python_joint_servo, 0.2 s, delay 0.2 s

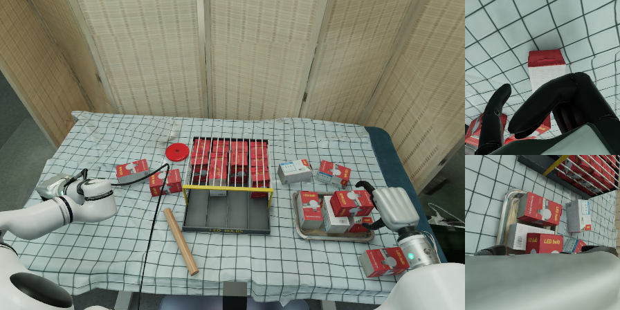R joints 10 -74 3 -88 -90 85 -15, 351 -354 182, 43 45 -78, 84 13 53, 96, tips -16 72 137, -24 156 139, -30 84 91, -39 83 66, -55 82 58. L joints -30 -89 -51 -83 -6 87 76, 401 491 102, 23 -10 -97, 47 88 2, 83, tips 2 74 138, 15 148 148, 20 81 84, 34 84 73, 49 86 63. Camera -44 12 827, 66 -1 -75, 1 -100 2
right.servo_j([0.169, -1.292, 0.053, -1.539, -1.566, 1.489, -0.262])
right.gripper.move(0.096)
right.move_thumb(-0.016, 0.072, 0.137)
right.move_index(-0.024, 0.156, 0.139)
right.move_middle(-0.030, 0.084, 0.091)
right.move_ring(-0.039, 0.083, 0.066)
right.move_little(-0.055, 0.082, 0.058)
left.servo_j([-0.529, -1.556, -0.890, -1.456, -0.097, 1.513, 1.319])
left.gripper.move(0.083)
left.move_thumb(0.002, 0.074, 0.138)
left.move_index(0.015, 0.148, 0.148)
left.move_middle(0.020, 0.081, 0.084)
left.move_ring(0.034, 0.084, 0.073)
left.move_little(0.049, 0.086, 0.063)

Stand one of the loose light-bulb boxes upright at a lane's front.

left.servo_j([-0.580, -1.596, -0.926, -1.325, -0.138, 1.506, 1.315])
left.gripper.move(0.089)
left.move_index(0.015, 0.147, 0.148)
